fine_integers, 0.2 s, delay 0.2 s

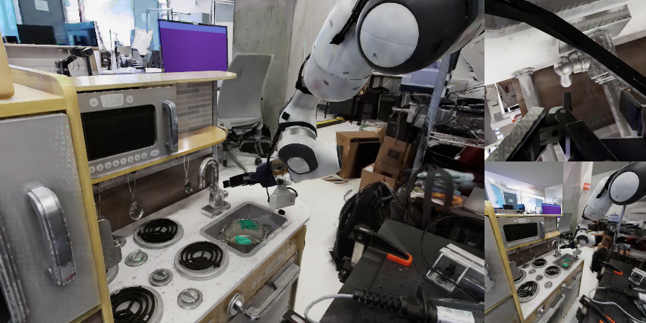R 787 -215 96, 86 22 -46, -9 95 29, 54. Camera 231 396 492, 60 -71 -36, -75 -66 4
78722,-21486,9568,868,20609,3625,5371

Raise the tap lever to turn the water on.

81120,-21041,8892,900,20589,3643,8772
